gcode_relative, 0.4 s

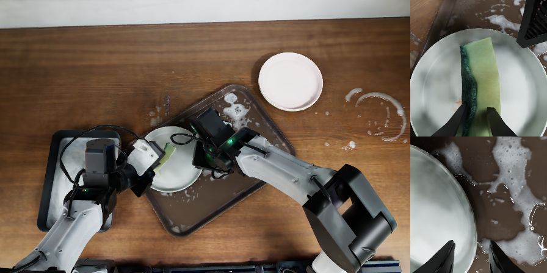R 287 13 46, 17 29 -94, -14 -94 -32, 32. L 277 139 68, 49 -55 -68, -75 -67 0, 17. Camera 32 21 894, 35 -1 -93, -3 -100 0

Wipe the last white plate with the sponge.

T1 G91 G1 X1.5 Y3.4 Z-10.0 A0.0 B0.0 C0.0 S33.2
T2 G91 G1 X-0.1 Y0.5 Z0.5 A0.0 B0.0 C0.0 S0.0
